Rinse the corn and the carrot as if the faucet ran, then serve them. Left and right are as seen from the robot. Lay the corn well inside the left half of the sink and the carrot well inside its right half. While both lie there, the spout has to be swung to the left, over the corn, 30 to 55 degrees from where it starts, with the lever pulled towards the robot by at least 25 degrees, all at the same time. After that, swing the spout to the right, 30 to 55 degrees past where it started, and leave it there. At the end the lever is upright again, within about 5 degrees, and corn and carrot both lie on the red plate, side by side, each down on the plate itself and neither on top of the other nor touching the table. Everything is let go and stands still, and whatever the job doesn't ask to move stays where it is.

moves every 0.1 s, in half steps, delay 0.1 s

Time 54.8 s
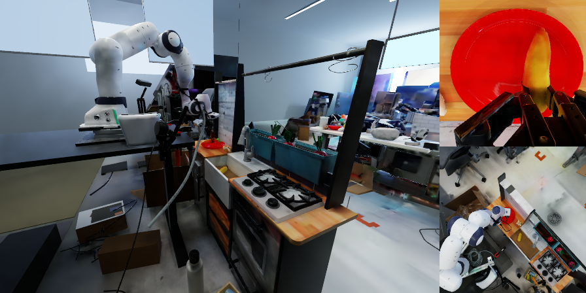C518 R484591565518598508458501591024e421437526

R502516506
R502516506
R501514504
R501508504
hold
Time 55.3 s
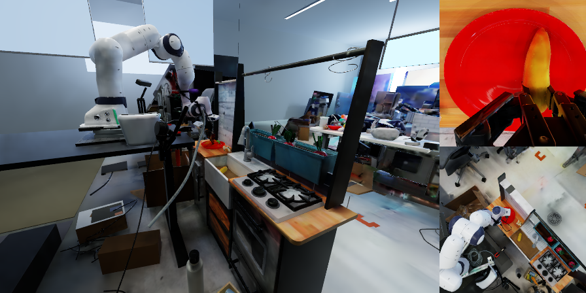C518 R484595565518598508458501591024e422440526

hold
hold
hold
R500498500502500499528
R500498500502500499528
R499498498500500500528
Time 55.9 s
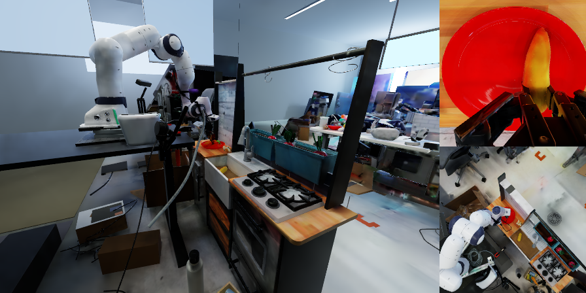C518 R484595566519598508458500591028e422440526

R500496500500500500519
R498470501500500500510
R498446499
R496426472498494501500
R496424447497486503500
